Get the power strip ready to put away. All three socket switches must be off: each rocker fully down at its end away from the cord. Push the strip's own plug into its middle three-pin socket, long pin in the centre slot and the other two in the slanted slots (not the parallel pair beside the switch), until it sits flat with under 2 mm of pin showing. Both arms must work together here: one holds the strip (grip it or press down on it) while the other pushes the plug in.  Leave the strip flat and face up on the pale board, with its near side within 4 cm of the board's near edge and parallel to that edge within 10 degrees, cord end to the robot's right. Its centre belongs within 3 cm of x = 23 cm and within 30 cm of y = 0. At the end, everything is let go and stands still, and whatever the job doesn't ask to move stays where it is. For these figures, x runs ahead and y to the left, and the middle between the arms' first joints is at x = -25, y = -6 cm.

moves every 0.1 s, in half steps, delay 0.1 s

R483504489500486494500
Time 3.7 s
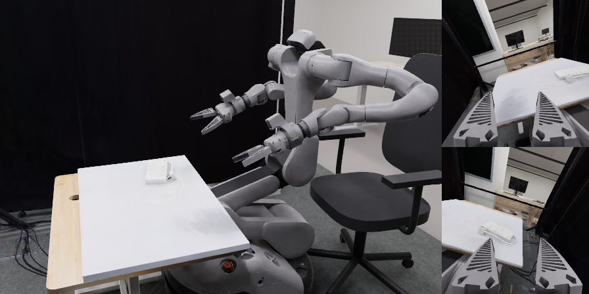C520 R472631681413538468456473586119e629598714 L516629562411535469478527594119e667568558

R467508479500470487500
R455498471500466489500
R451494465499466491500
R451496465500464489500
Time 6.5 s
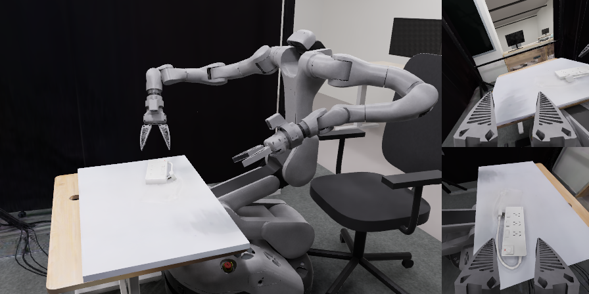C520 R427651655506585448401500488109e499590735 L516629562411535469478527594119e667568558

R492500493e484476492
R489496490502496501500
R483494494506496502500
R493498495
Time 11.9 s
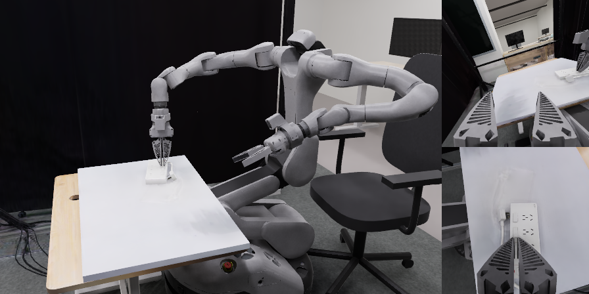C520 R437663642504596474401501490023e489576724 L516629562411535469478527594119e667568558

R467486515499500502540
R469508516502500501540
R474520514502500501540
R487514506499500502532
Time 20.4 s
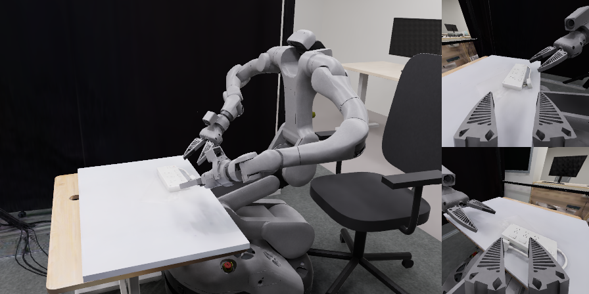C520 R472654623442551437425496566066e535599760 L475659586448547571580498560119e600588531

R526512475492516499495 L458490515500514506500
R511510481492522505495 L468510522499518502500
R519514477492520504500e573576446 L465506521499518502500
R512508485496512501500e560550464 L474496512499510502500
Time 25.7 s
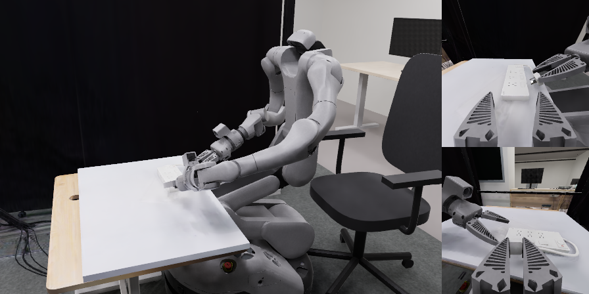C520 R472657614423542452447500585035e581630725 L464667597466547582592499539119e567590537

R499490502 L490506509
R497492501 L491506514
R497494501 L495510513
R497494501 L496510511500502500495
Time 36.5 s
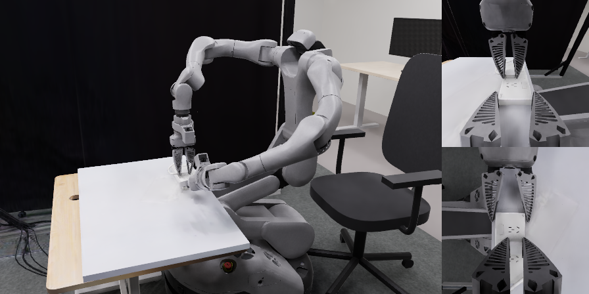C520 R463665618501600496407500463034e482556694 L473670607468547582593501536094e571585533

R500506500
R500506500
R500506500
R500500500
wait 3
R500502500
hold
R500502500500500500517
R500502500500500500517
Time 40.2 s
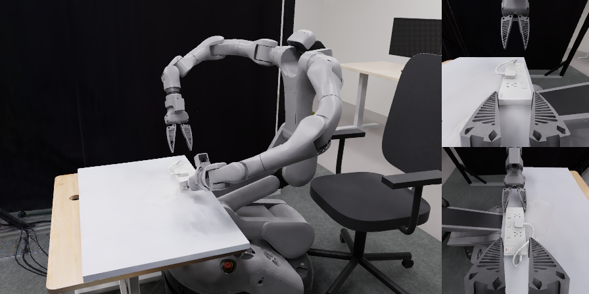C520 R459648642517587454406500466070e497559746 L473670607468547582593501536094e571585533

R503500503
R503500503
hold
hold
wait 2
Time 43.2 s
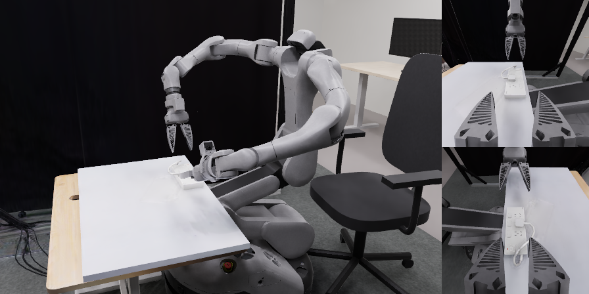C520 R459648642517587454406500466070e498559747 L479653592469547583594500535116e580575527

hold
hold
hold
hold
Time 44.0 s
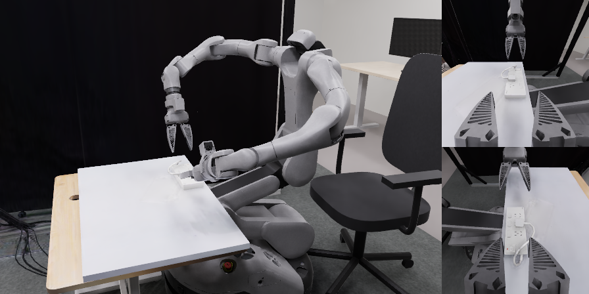C520 R459648642517587454406500466070e498559747 L479653591469547583594500535116e580575527

hold
hold
hold
hold
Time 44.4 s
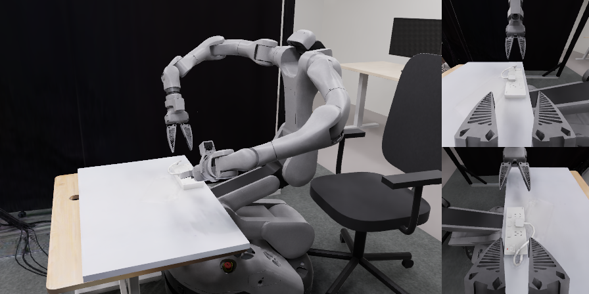C520 R459648642517587454406500466070e498559747 L479653592469547583594500535116e580575527

done
